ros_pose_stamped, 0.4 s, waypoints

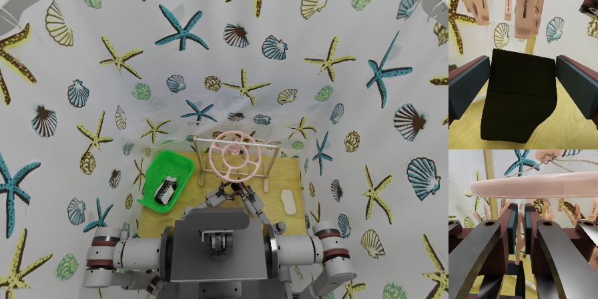R 404 -110 246, 81 52 26, 54 -84 0, 7. L 411 -101 162, 54 -84 -7, -83 -55 11, 66. Camera -95 -10 1450, 50 -2 -86, -2 -100 1
right_pose: {position: {x: 0.4038, y: -0.1100, z: 0.2458}, orientation: {x: -0.581, y: -0.173, z: -0.763, w: 0.225}}
right_gripper: {position: 0.0075}
left_pose: {position: {x: 0.4111, y: -0.1013, z: 0.1624}, orientation: {x: 0.660, y: -0.312, z: 0.582, w: 0.358}}
left_gripper: {position: 0.0658}

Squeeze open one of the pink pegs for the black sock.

right_pose: {position: {x: 0.4038, y: -0.1099, z: 0.2457}, orientation: {x: -0.582, y: -0.173, z: -0.762, w: 0.225}}
right_gripper: {position: 0.0000}
left_pose: {position: {x: 0.4109, y: -0.1013, z: 0.1623}, orientation: {x: 0.660, y: -0.312, z: 0.583, w: 0.358}}
left_gripper: {position: 0.0608}
